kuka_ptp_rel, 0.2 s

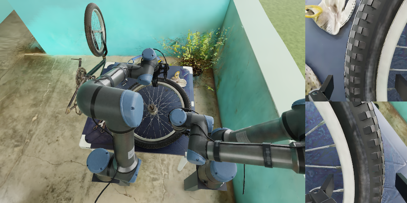R joints -11 -65 -145 -68 77 116, 232 -120 92, 19 -17 -97, -61 -79 2, 88. L joints -99 -108 -104 -45 82 85, 584 36 137, 20 -17 -96, -97 9 -22, 88. Camera -163 22 1049, 53 4 -85, 6 -100 -1

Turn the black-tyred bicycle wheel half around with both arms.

R: PTP_REL {A1 -0.04, A2 -0.06, A3 -0.01, A4 0.08, A5 -0.01, A6 -0.04}
L: PTP_REL {A1 -0.01, A2 -0.07, A3 0.08, A4 -0.02, A5 0.00, A6 -0.01}
